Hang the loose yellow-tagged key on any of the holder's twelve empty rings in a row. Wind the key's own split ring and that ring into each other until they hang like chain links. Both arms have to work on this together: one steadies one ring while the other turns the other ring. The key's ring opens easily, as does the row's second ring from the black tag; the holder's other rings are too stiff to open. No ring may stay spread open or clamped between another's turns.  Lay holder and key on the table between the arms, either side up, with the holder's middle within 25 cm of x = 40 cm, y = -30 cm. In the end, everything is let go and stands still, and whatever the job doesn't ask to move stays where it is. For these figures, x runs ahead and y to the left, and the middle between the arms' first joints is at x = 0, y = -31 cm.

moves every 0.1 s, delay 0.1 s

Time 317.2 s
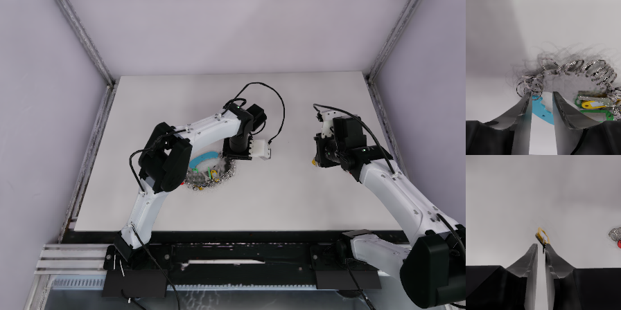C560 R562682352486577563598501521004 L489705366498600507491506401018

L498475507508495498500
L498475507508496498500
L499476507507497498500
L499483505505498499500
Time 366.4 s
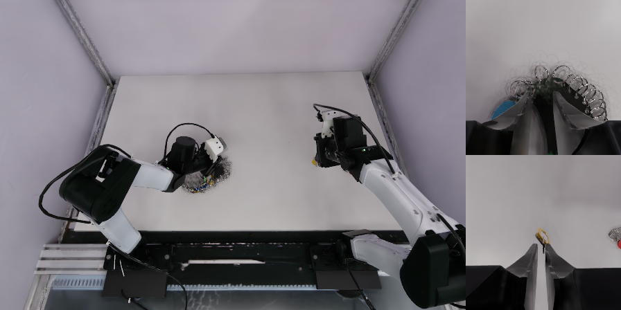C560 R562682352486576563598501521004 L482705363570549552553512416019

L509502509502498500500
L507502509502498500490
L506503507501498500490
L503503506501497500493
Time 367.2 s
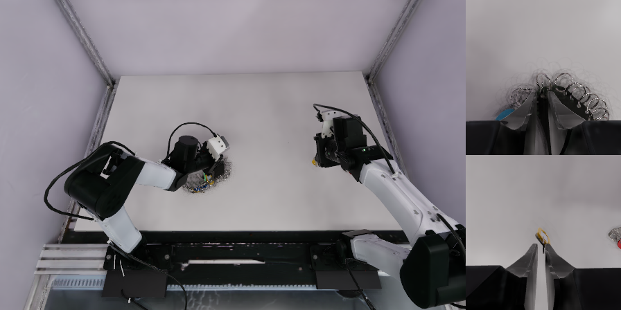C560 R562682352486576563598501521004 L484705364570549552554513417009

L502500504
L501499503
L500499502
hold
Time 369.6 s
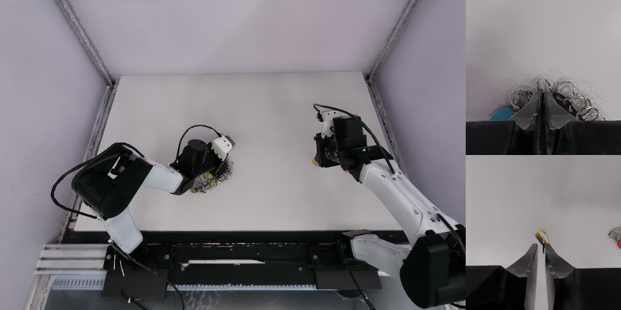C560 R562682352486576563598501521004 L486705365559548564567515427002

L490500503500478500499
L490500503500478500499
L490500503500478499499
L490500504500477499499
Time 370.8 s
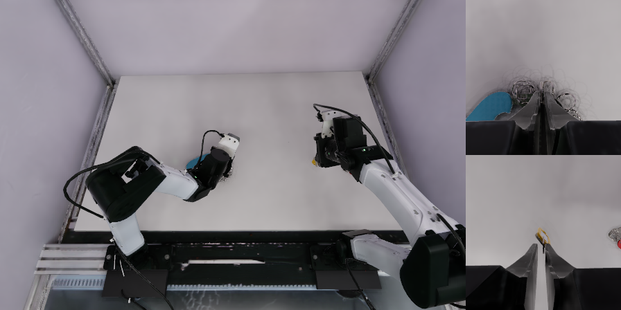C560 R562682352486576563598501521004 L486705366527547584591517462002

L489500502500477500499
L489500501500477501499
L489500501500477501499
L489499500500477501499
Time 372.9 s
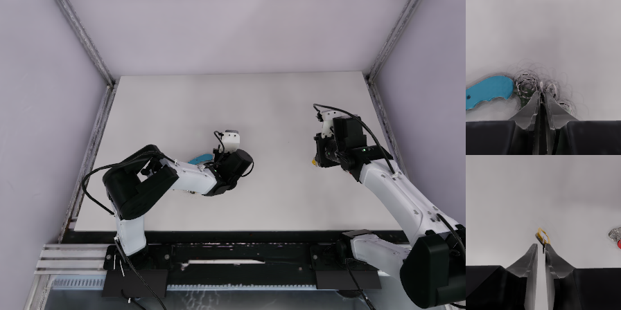C560 R562682352486576563598501521004 L483705366490547588599517502002

L498501500500500501516
L499502499500501501507
L499502499499501501508
L500502499
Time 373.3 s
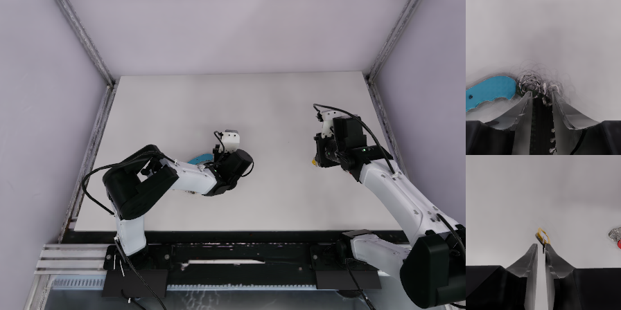C560 R562682352486576563598501521004 L483705366489546588598517503018

L500502499
L500502499
L500502499
L500502499
L500497499
L501491499
L501485499
L502479500
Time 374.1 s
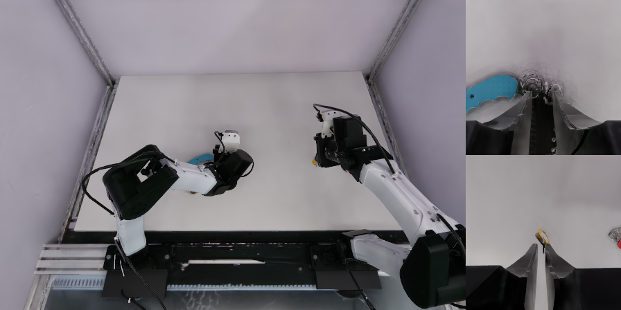C560 R562682352486576563598501521004 L482705365488547588598519503019

L504472502
L506466503502501496500
L507465504502501496500
L506466503502501496500
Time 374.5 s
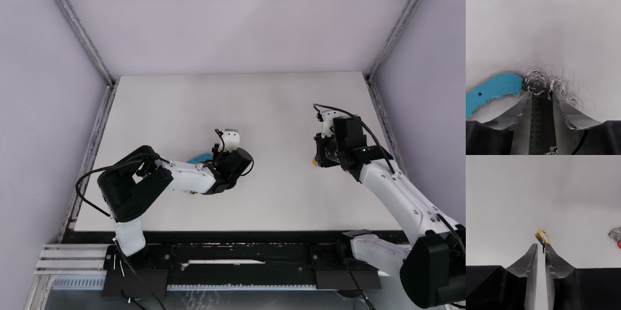C560 R562682352486576563598501521004 L481702365488548587598521502019

L500473502501506495507
L493479501500511493507
L488484499500516492509
L485488500500519490500
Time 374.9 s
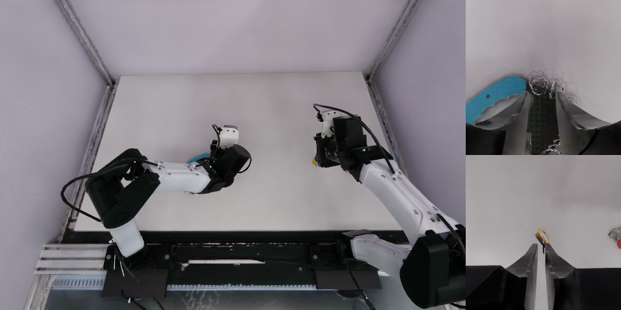C560 R562682352486576563598501521004 L480697364493549587598519497026

L490488502501521489506
L495486502501522488500
L498484502502523487506
L499483501502524487500
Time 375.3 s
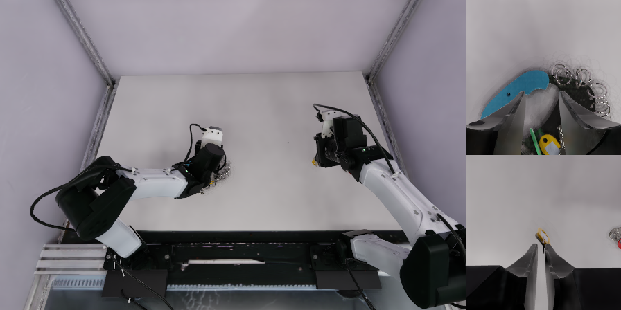C560 R562682352486576563598501521004 L471698363507553585598514483032

L499483500503525487506
L499484499503525487500
L500487498503525489500
L501491498504524491500
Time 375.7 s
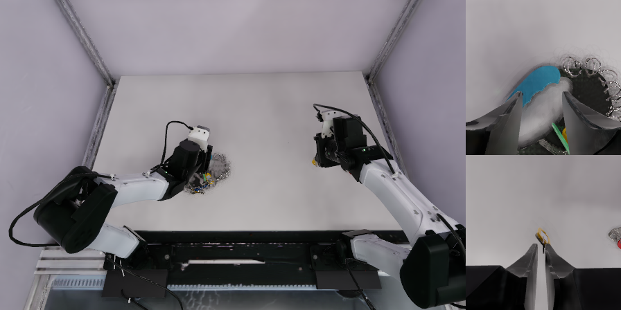C560 R562682352486576563598501521004 L466698363525554581594505467038

L502493497504524493500
L501495496505523494500
L500494497505523494506
L499493497506523494506
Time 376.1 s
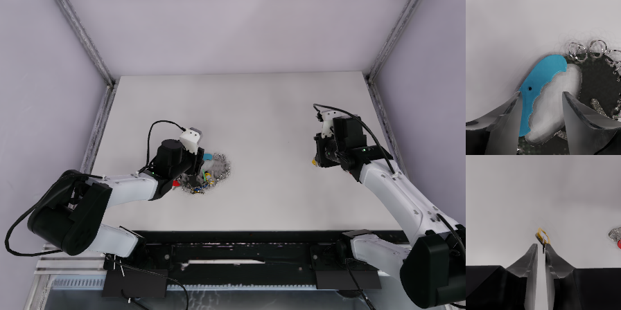C560 R562682352486576563598501521004 L461701362539555574588501453039

L499493497506523494507
L499495496506523495500
L504495495505519496500
L504498494504518496500
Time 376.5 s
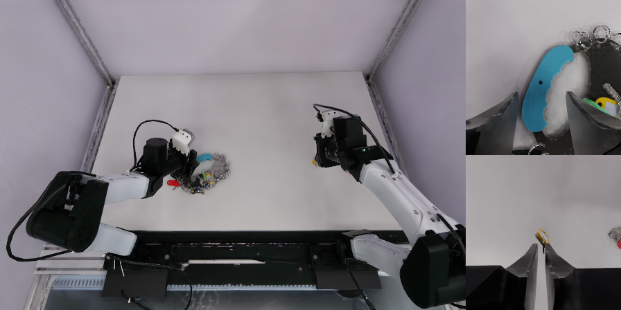C560 R562682352486576563598501521004 L457701363550553568581499441046

L504499493503517496500
L501501494503516496500
L501499495503513496500
L503499494502513496505
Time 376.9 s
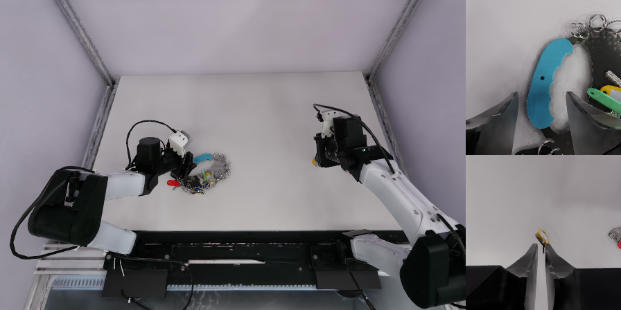C560 R562682352486576563598501521004 L455703362558552563574499433047

L503498494502513496505
L501499494502513496500
L499500495501513497500
L503499495501511497500
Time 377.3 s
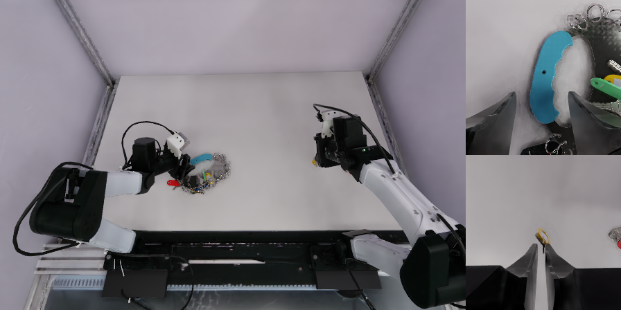C560 R562682352486576563598501521004 L454704362562551559569499428051

L506496496501510497500
L508492499502508496500
L507491500502506496500
L506491502502505496500
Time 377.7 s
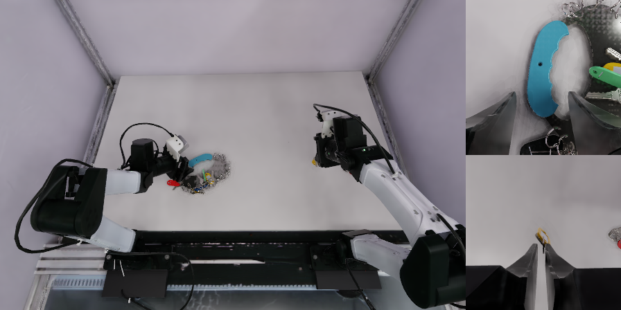C560 R562682352486576563598501521004 L453705360565552556566499425051

L506491502502504496500
L505492502502504496500
L504494502501503497500
L502496501
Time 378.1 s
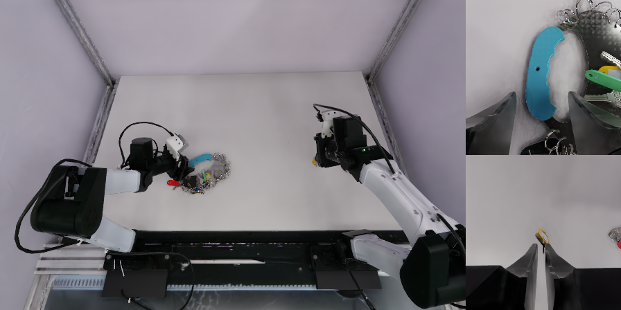C560 R562682352486576563598501521004 L454704360568549554563498423051

L501498501
hold
hold
hold
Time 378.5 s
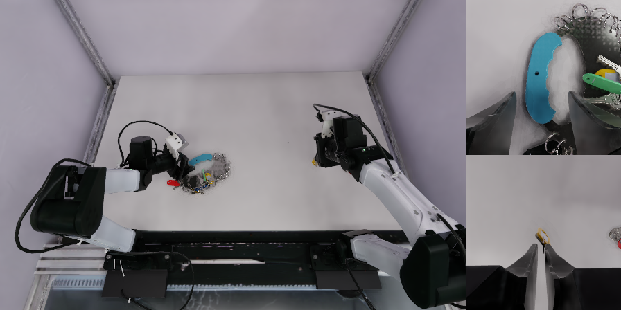C560 R562682352486576563598501521004 L455703361570548553562497422051

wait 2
L501502502500499500500
L502504504501500499500
L504504506502500498500
L505502509504500497500
L506497512506500496495
L507495513507500495495
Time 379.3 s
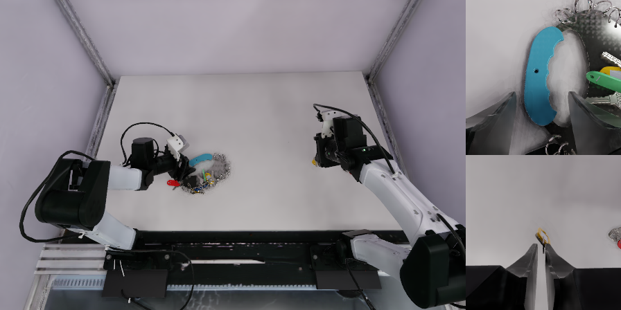C560 R562682352486576563598501521004 L455706361570549553562496422051

L507495512506501494494
L508494512506501494500
L507497510505501495500
L508497509505500496500
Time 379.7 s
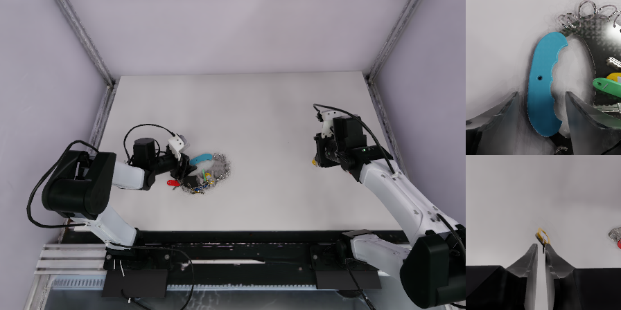C560 R562682352486576563598501521004 L457708363572545553561496421045

L506496508505500497500
L505497508504500497500
L505498507504500497500
L506500506503500498500
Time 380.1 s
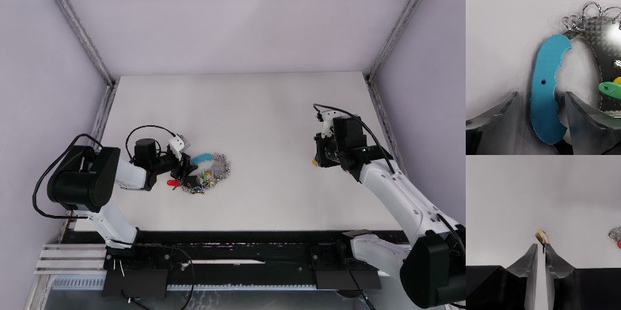C560 R562682352486576563598501521004 L457709365572543554561497421045

L505500504502499498500
L504501502
L504502501
L504503500
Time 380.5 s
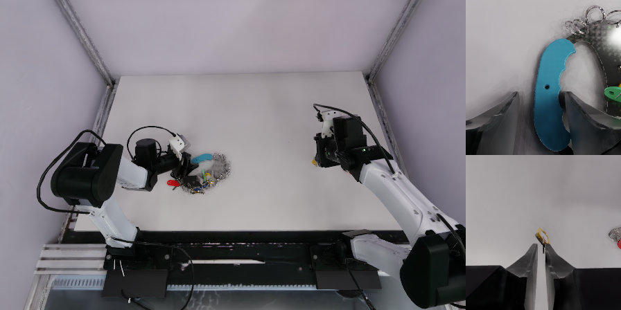C560 R562682352486576563598501521004 L457709366573541555561498421045

L503503499499499499491
L503503498499499499491
L503503498499499499493
L503503498
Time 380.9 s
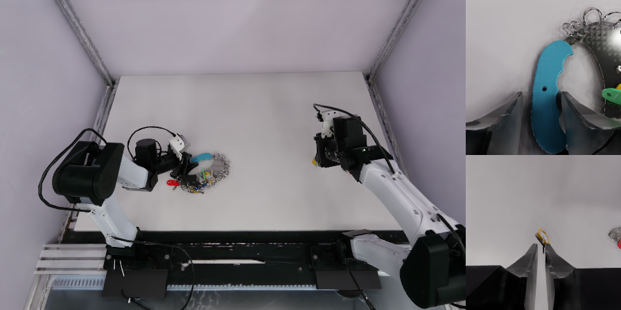C560 R562682352486576563598501521004 L458709367573540555561499421037

L502503497
L502503497
L501503497498499500490
L500503497498499501490
